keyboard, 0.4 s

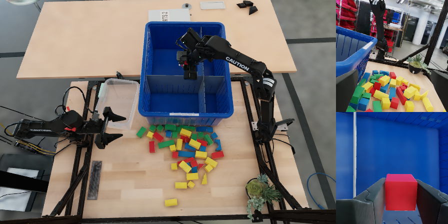R 72 777 643, -37 85 39, 3 -40 91, 27. L -207 792 318, 100 -5 -1, -2 -23 -97, 80. Camera 1026, -1 90 44, 100 1 0

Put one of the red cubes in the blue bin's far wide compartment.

R> d15 f63 w88 k4 e5 l2 x15
